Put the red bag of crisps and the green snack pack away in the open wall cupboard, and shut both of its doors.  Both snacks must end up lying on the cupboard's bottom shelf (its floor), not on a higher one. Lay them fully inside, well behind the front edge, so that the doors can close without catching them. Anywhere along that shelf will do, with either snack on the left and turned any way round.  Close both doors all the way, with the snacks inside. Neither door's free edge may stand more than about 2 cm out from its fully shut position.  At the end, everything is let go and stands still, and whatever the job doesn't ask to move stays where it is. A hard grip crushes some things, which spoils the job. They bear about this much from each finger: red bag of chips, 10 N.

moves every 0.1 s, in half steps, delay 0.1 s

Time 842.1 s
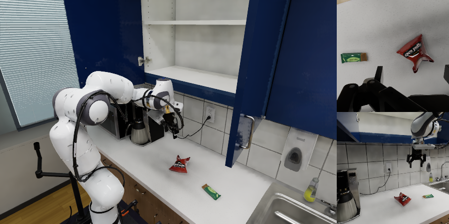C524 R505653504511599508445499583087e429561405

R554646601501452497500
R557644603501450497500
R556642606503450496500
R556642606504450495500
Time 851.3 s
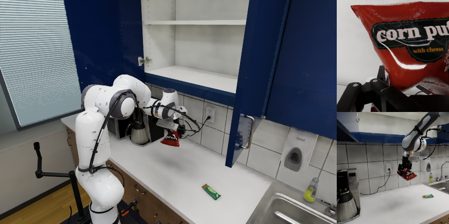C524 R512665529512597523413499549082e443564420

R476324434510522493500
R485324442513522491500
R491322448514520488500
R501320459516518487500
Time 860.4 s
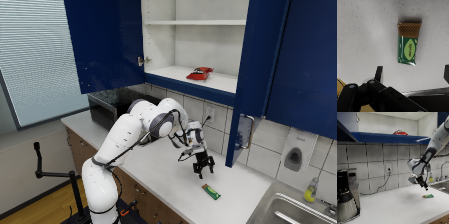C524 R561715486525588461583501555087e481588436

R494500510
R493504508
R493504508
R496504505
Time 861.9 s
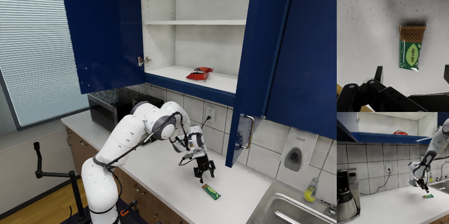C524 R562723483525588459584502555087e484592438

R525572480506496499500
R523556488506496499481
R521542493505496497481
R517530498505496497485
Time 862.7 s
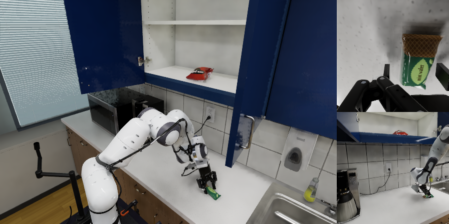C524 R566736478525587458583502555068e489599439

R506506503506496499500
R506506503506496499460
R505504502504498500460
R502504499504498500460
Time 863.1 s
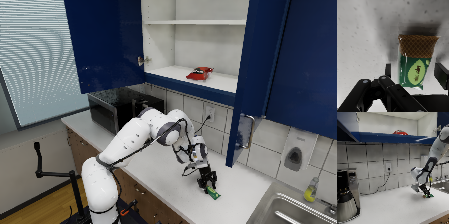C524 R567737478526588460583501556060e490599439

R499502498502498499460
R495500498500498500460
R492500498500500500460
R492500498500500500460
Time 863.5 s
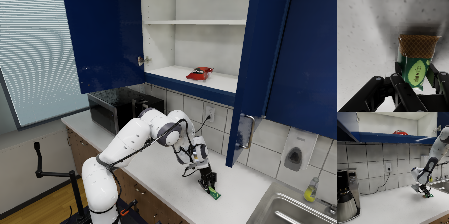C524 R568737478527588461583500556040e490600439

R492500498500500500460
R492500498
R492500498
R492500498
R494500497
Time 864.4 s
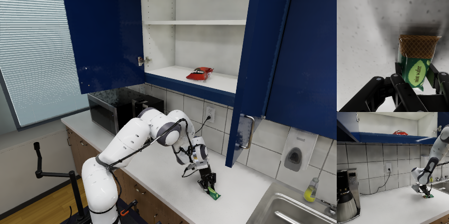C524 R566737478527588461582500557040e489598439

R497406495
R490374490
R481354481
R474344473
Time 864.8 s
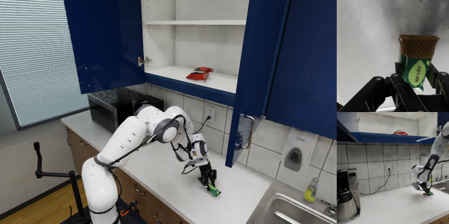C524 R566728478528588463583497556040e486593437

R473368471496498505490
R477396474495498507490
R482436480495498507490
R488464486495498507490
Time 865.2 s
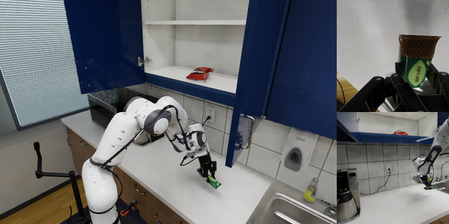C524 R564711475529588463583496556040e478583432

R494480492497498506490
R495484496497498506490
R499482498497498506490
R502480499498498505490
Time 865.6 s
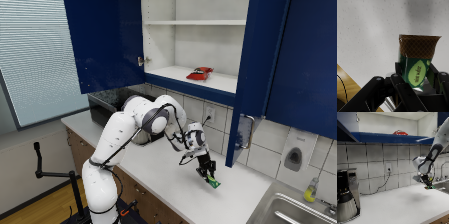C524 R563710474528588462583498556040e477581431

R503480501
R505484502
R505490502
R505498504
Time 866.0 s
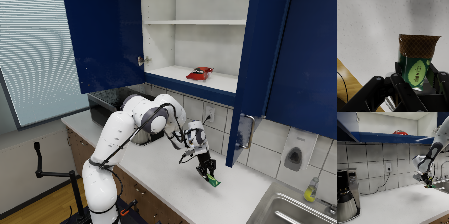C524 R562708474527588462582499557040e476580430

R504502503
R504506503
R504506503
R504506503
R504506503
R504506503
R503506501
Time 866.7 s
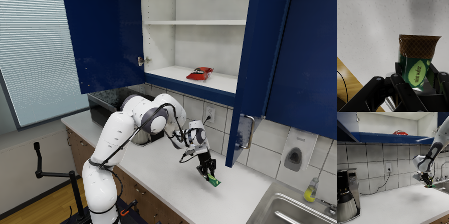C524 R563707474527588462582500557040e476580430

R501504502
hold
hold
hold
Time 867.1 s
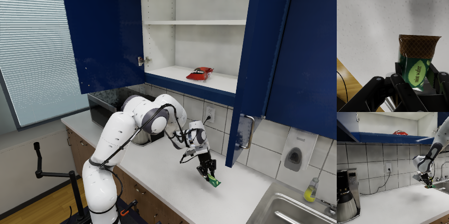C524 R563708474527588462582500557040e476580430

hold
R497482499500496500490
R494464497501492502490
R487416493503482505490
R478370489506472508490
R469328480506464508490
R457308471508458507490
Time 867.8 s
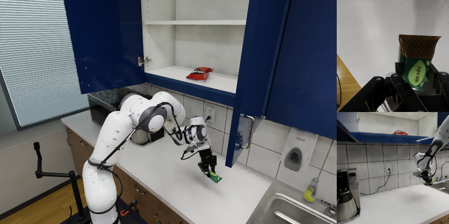C524 R564698476527590466577501564040e472577427

R447302465506456508490
R441306461506454508490
R442312463505450504490
R446318467505448502490
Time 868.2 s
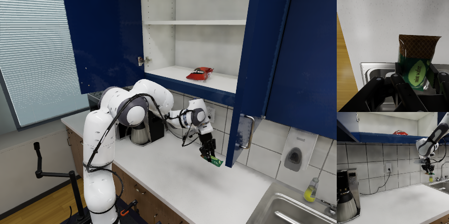C524 R561669475529593477561501579040e456566419

R448324471504444498490
R453326475503442496490
R458326477502438490490
R462326479502434487490
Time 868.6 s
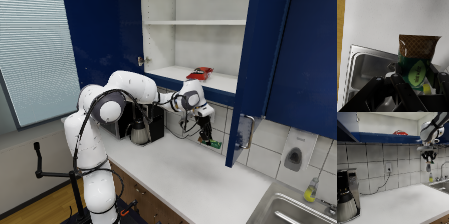C524 R556641475534594489536498593040e439561411

R466330487500432484490
R467332493501430481490
R472336499500428479490
R476340502500428479490
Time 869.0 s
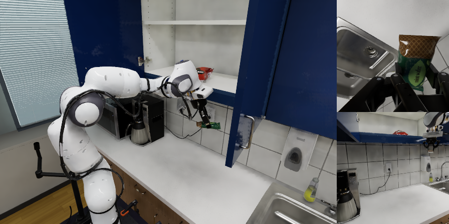C524 R552615475543590504501495600040e426561404

R480344504502428478490
R481346508502428478490
R485342510503430476490
R490338515503430476490
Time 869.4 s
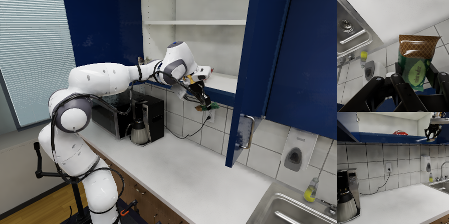C524 R549590476548585523464495593040e420561397

R506334524509436470490
R525332534514440467490
R562372562516456471490
R598410591515470476490
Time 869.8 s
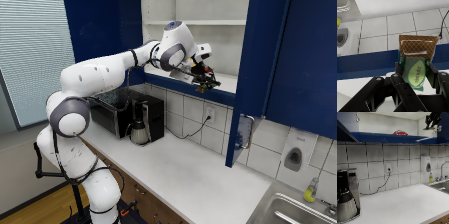C524 R547565480548576544435498576040e422561394

R628458618509484484490
R647490635505492488490
R653508638502498492490
R654510636503500494490
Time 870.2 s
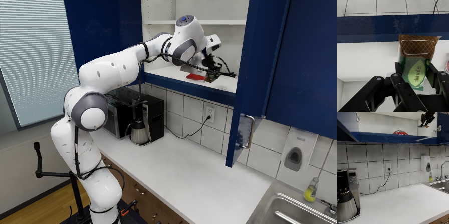C524 R560559495547571552427498568040e434561402

R644516623500502496490
R637522613498504496490
R617530592496504500490
R597536575495504503490
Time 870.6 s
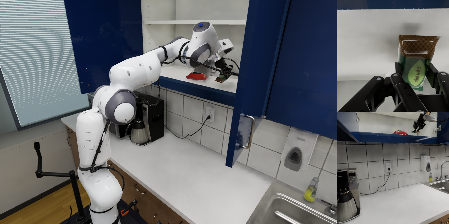C524 R577565513547571552426499567040e453565418

R568528547496504502490
R550518526498506501490
R533506507500506500490
R523500497500508500490
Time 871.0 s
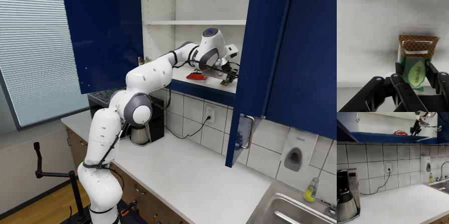C524 R585572522545573551425500566040e464571427

R518494491502508499490
R517494489502508499490
R517494489503508501490
R515494490503508501490
R515496490503508501490
R515496490500508500490
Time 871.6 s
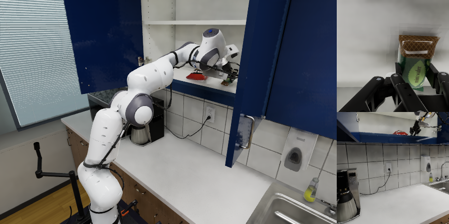C524 R586572522545573551425500566040e465572428

R513498491500506500490
R511498494
R505500497
hold
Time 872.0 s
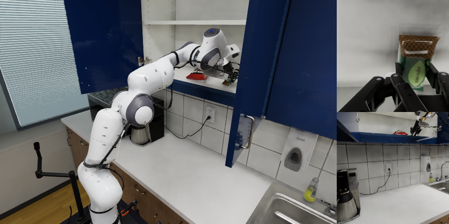C524 R588571521546573550427499568040e465573428

hold
hold
hold
R499500498500500500540
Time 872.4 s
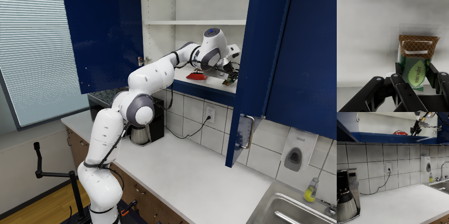C524 R588571521546573550427499568040e466573428

R500500500500500500540
R500498500500500500540
R500498500500500500539
R494490494503500496530
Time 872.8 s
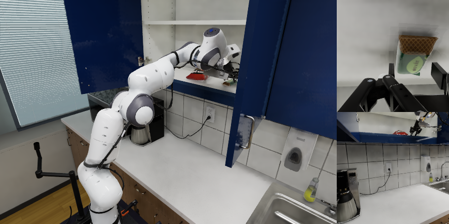C524 R588571521547573550427500569061e465573428

R489484488504500495521
R470456469512500489512
R452432448518500483500
R416436414515500485500
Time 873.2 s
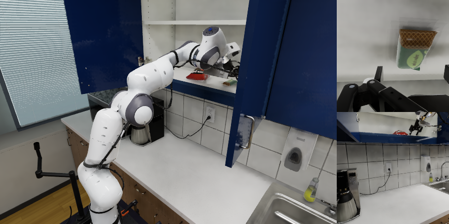C524 R588567520549570551428500569087e463571426

R380452385511498492500
R355474364506496494500
R342490353503494496500
R345508345500494496494
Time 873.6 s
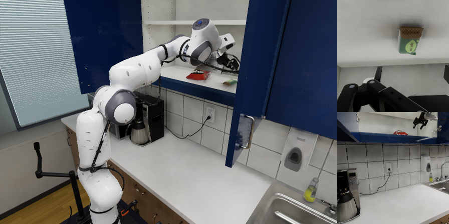C524 R576555506553565555429499571087e449564414

R349522340500494496494
R364538334502494495483
R378550330502494495487
R394562326502494492472
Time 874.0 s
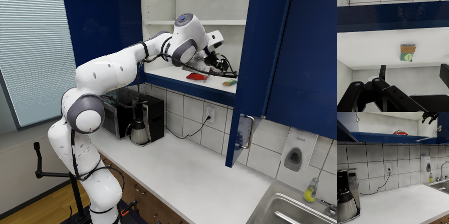C524 R559552484553564555429498571073e428561396

R405568326504494491482
R412572327505494488465
R417572331507494487475
R419572335507492487470
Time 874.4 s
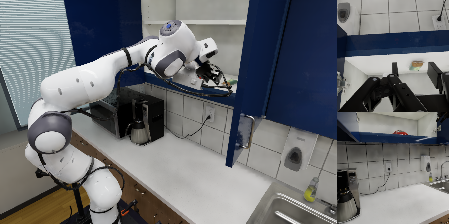C524 R549558456555562556430498571043e411566380

R421570338509490486480
R423570342509488486479
R424572344509486486489
R424572348509484484484
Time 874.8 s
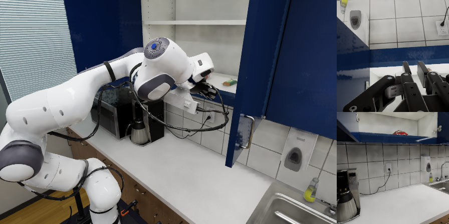C524 R541565429556557559429497570013e397576367

R425572350509480484493
R427570355511478483492
R431568358513474482500
R435566360515472481500
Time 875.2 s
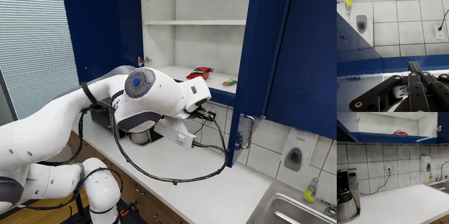C524 R533573402556551565425496566001e387589357

R438564363515472481500
R466558364514472479500
R491548364514472479500
R548534382510476481500
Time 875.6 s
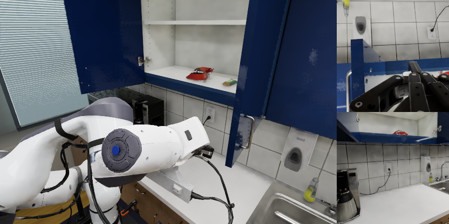C524 R526584376552543574420496559000e384602349

R597524401508478485500
R638512431502482487500
R662504450500486491500
R653498464494488494500
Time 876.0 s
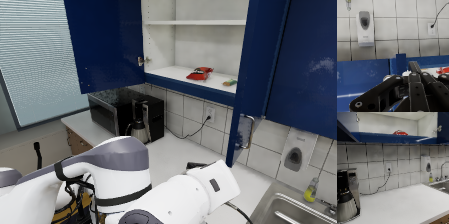C524 R538591359549536580416496554000e396607338

R638494470492492493500
R599490477492494493500
R567490480492496493500
R533490489494496494500
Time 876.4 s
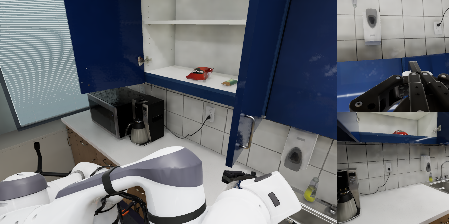C524 R558592354547535581415496552000e415605331

R513492495494496494500
R505494502494496494500
R504496507496494493500
R504498512496494493500
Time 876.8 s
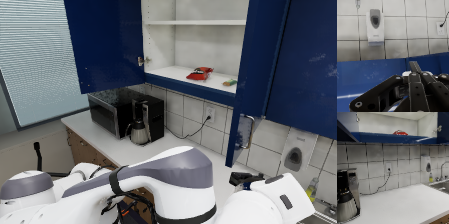C524 R560591351548536580415496552000e419603331

R504498512496494493500
R504498512497496495500
R505498509
R503498505
